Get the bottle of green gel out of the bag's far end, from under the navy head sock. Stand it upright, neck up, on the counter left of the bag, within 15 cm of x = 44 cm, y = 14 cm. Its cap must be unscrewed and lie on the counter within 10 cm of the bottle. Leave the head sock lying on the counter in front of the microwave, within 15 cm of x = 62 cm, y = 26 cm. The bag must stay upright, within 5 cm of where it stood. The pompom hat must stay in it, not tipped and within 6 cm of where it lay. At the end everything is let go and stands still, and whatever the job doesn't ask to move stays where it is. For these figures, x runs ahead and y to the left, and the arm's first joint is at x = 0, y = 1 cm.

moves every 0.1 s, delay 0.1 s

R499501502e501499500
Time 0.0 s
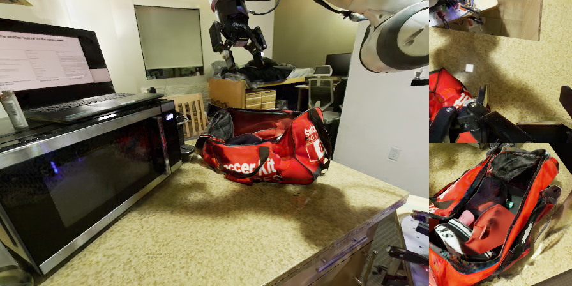C521 R520505376521589460416496446087e595495363

R495504508500499502500e503497502
R490508517500499505500e507493504
R485513528501498508500e511489506
R482519540502496511500e516483507
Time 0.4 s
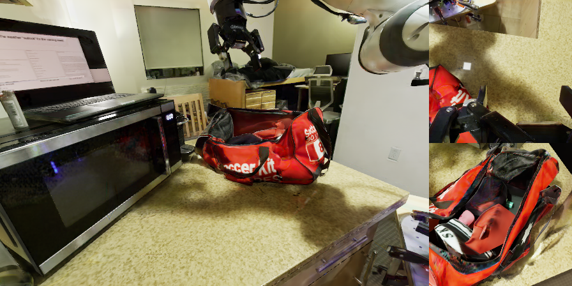C521 R518507378519590460416494446087e595495364

R479525551503494514500e522476507
R478530563506492516500e528468506
R484533572507490518500e535461506
R495536576508488517500e540456505
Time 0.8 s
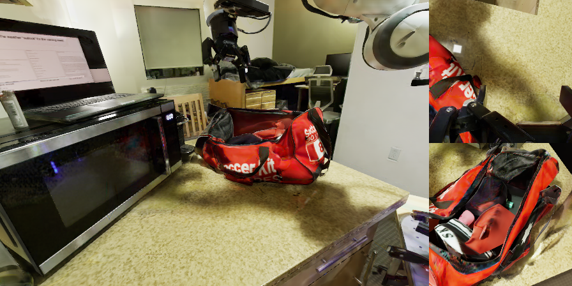C521 R511514389511593464419487443087e597495366

R507538573510487515500e543454501
R516540570513485513500e544453496
R524541566515483511500e544453492
R533542561516482510500e544454489
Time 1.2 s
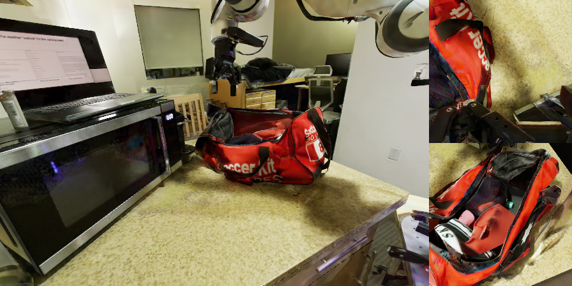C521 R507528419494597475431478431087e607487370

R539541556517482508500e544456486
R546540551518482507500e544458484
R550536543518482505500e542461483
R551532535517483504500e539465481
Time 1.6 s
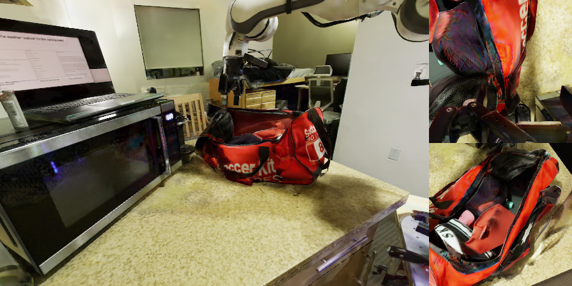C521 R514541440486599490446484417087e615479370

R548527525515484502500e534469481
R543521517513486501500e529473482
R536515510511488500500e524478483
R527508504508491500500e519482485
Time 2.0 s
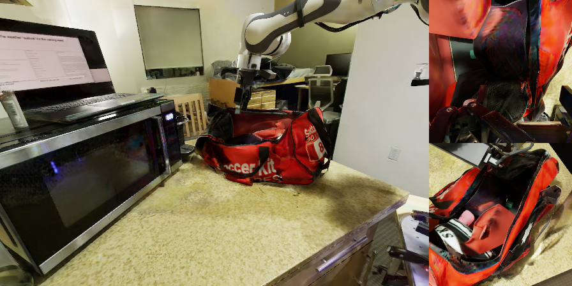C521 R525551451484599501459494409087e623473368

R518502499506494500500e514486488
R512498497504496500500
R509496497503498500500
R507496497503498500500
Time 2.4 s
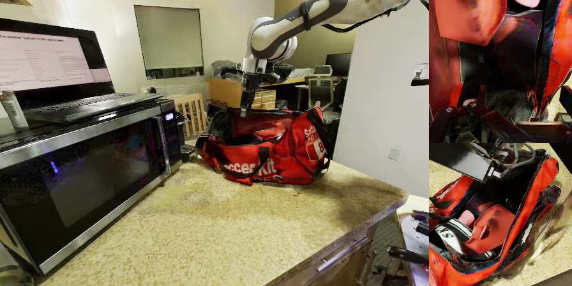C521 R529553452483599504464498407087e626471367

R507496498
R506497498
R506497498
R504497499
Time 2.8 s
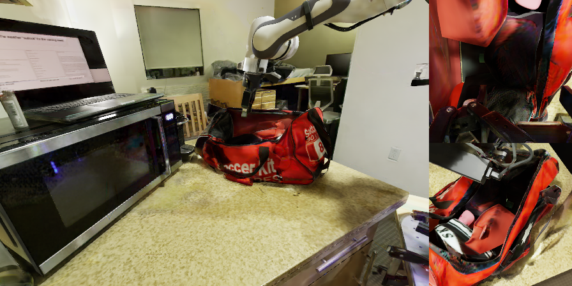C521 R530553452483598506465499406087e627470366

R503498499
R501500500
hold
R498501501
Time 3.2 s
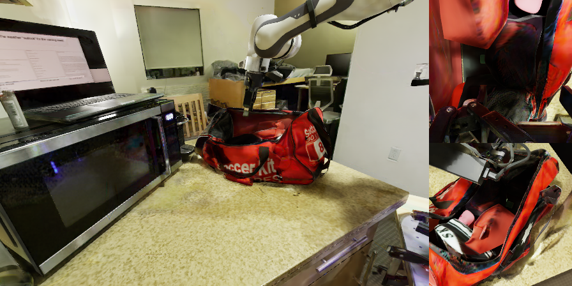C521 R531552451483598506465500406087e628469364

R498501501
R498500502
R498500502
R498500502
R498500502
R498500502
R498500502
R498500502
R498500502
R498500502
R498500502
R499501501
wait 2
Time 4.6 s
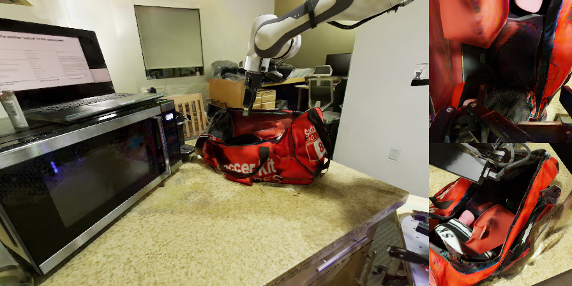C521 R531552451483598507465500406087e628469365

hold
hold
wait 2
R497514502
R493528505499499500500
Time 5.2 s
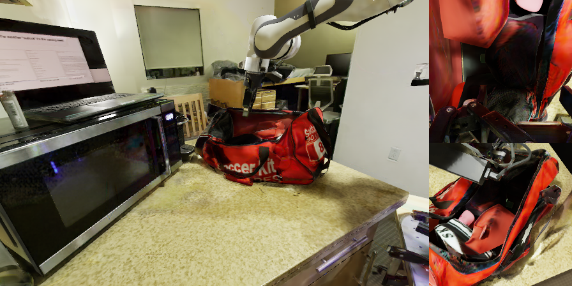C521 R531552452483598506465500406087e627469365

R492532506
R489540508500498500500
R487543509500497500500
R488536508501497500500
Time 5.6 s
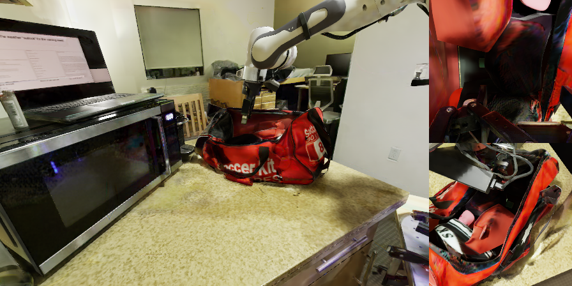C521 R530560453484599505465499406087e625471368

R487537507
R488535505
R489533504
R491523503
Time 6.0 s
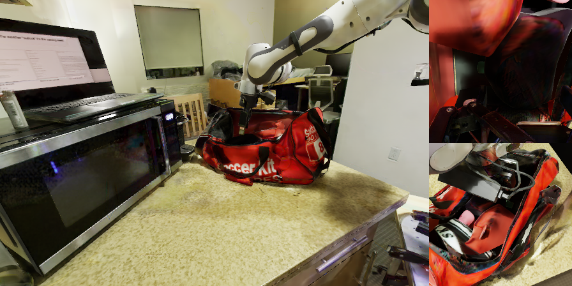C521 R527574455484599505467499406087e621476372

R492519502
R493516502
R494515502
R495514501
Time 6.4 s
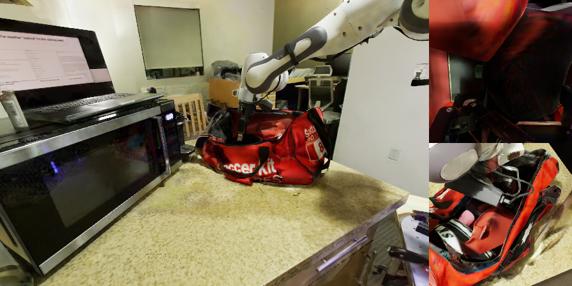C521 R526580456484599505467499406087e619479375

R495512501
R495511501
R495510501
R496509501
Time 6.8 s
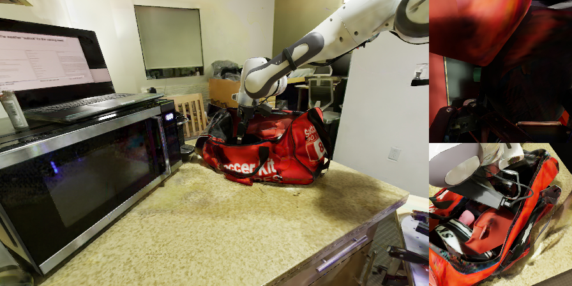C521 R525584456484599505467499405087e618481376

R496509501
R496506501
R497504501
R497502500
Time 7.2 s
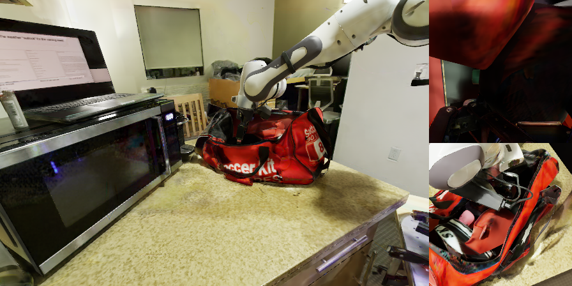C521 R524587456484599505468499405087e617482376

R498501500
R498500500
hold
hold
hold
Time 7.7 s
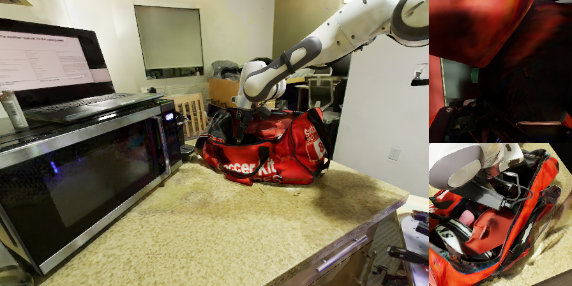C521 R524587456483598505468499405087e617482376

hold
hold
hold
hold
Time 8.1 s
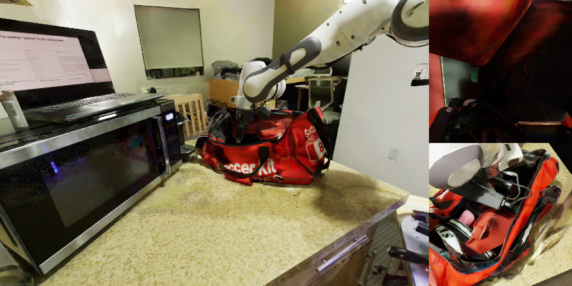C521 R523587456484598506468500405087e617482376

hold
R500500499500499500460
R500500499500499500460
R500500499500499500460
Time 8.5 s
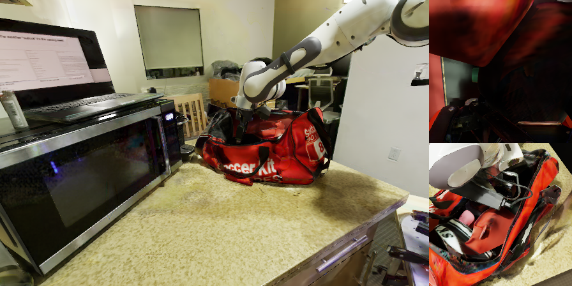C521 R524587456484598506468500405084e617482376

R501500499500500500460
R501500499499500500460
R501500499499500500460
R501500499499500500460
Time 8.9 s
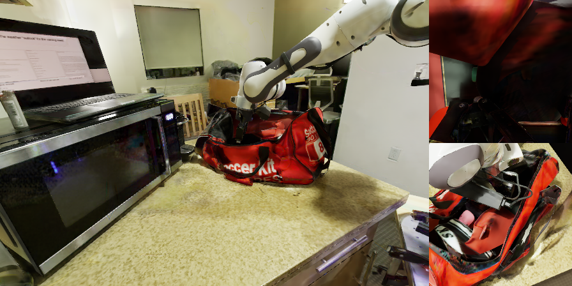C521 R523587456483598506468500405071e617482376

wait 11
R500477499
R499454499
R499432499
R498417498
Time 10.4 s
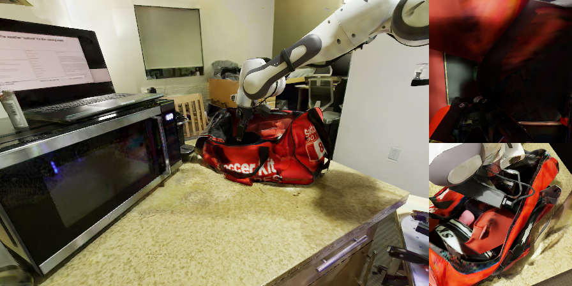C521 R524583457484599505468499405071e618481376

R495414489
R492418480
R487440469501496502490
R483460461501492502490
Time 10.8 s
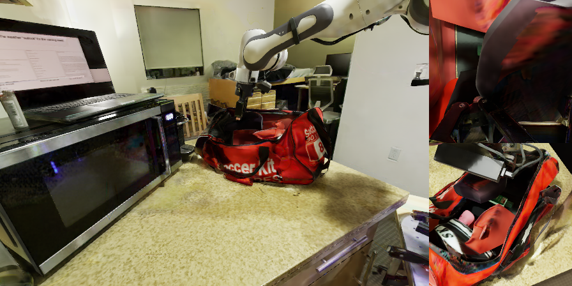C521 R523561455484599504469499405071e621476372

R480476456501489501490
R487489467500492501490
R489496466500492501490
R490500464501492501490
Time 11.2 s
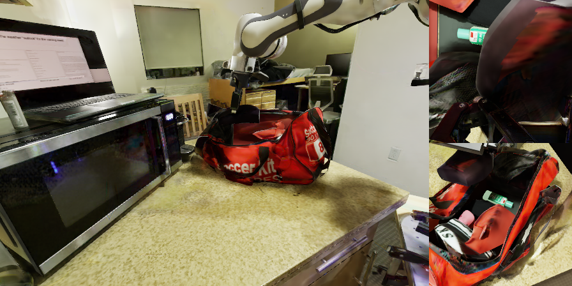C521 R516551443482598502479499402071e621473367

R488501459501491501490
R490499466502493501490
R488498465502493502490
R487499464503493503490
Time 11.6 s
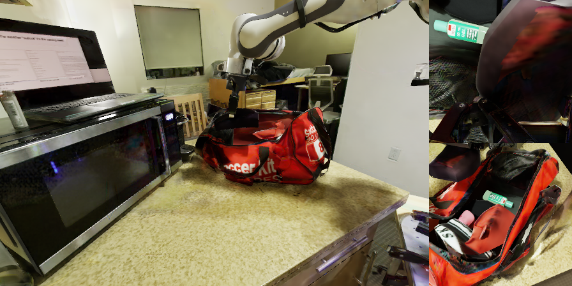C521 R512553433483598499488497401071e621472365

R484500460503492504490
R488499469503494503490
R488499467503493503490
R487499466503492503490
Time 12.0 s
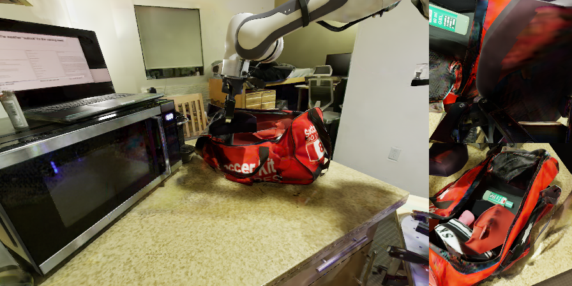C521 R507554422482598498497497400071e620471362

R485500461503491504490
R488499469503494504490
R488500467502494504490
R487501466502492503490
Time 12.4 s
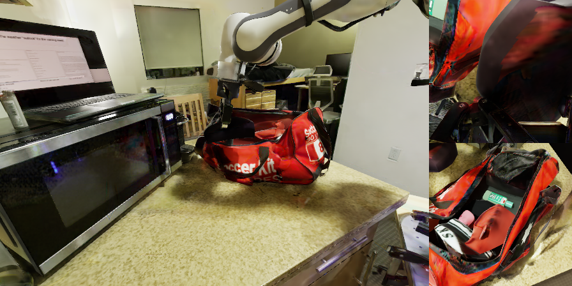C521 R503556413481598496505497400071e620470360

R484502461502491504490
R487501470503493504490
R486504469503493504490
R486507468503491504490
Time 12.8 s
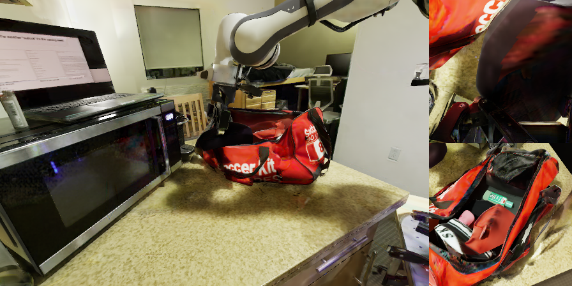C521 R498557402480598494514497401071e619470358

R484510464502490504490
R487508472502492503490
R485513473502494503490
R483519473502496503490
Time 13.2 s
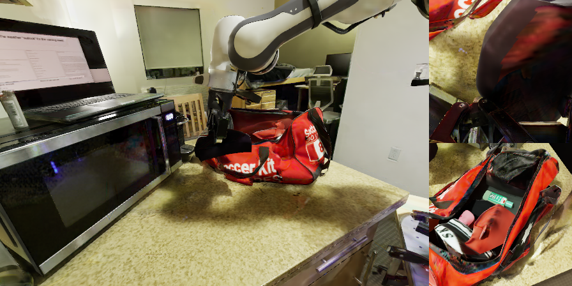C521 R495560391480598492524497403071e618470356

R480525470503496504490
R483521478503497503490
R485525480503499503490
R485529484503500503490
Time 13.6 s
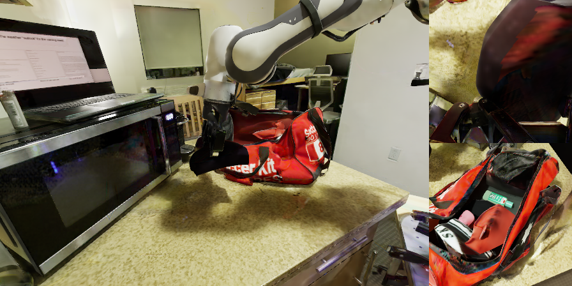C521 R491567382480597490529496404071e615472356

R485535483504501502490
R487528487504502502490
R487531487504502502490
R488533489504503503490
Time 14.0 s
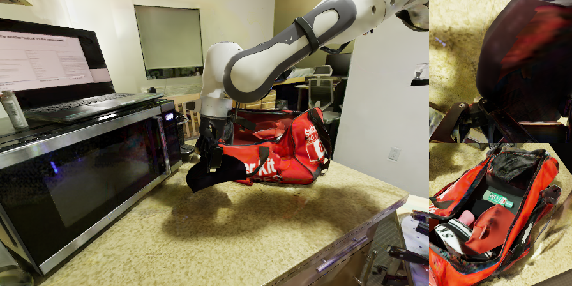C521 R488577376480597489531496405071e611474356

R489536490504503502490
R490531493504503502490
R490528494504502502490
R491523496504502503490
